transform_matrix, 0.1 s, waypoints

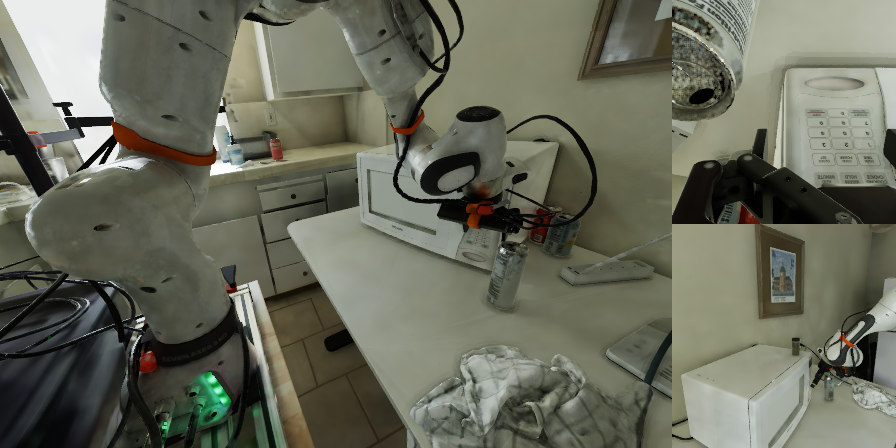R 678 -3 132, 42 12 -90, -32 95 -2, 89. Camera 96 -384 469, 35 84 -42, 90 -42 -9
matrix: -0.848 -0.320 0.424 0.678 -0.295 0.947 0.125 -0.003 -0.441 -0.019 -0.897 0.132; gripper: 0.089

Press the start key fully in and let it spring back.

matrix: -0.860 -0.313 0.403 0.659 -0.285 0.950 0.129 0.002 -0.423 -0.004 -0.906 0.139
